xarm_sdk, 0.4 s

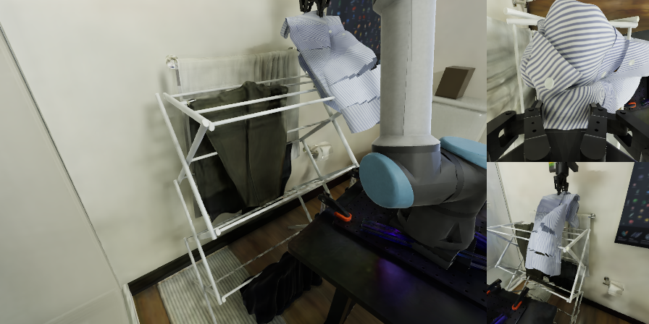R 598 -143 468, -9 1 -100, -100 2 9, 45. Camera -97 627 459, 72 -47 -51, -55 -83 -1
arm.set_servo_cartesian([598.0, -143.4, 468.4, 174.7, 0.4, -90.9])
arm.set_gripper_position(455)

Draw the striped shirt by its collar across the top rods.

arm.set_servo_cartesian([633.2, -138.2, 441.8, 173.7, 0.3, -90.9])
arm.set_gripper_position(60)
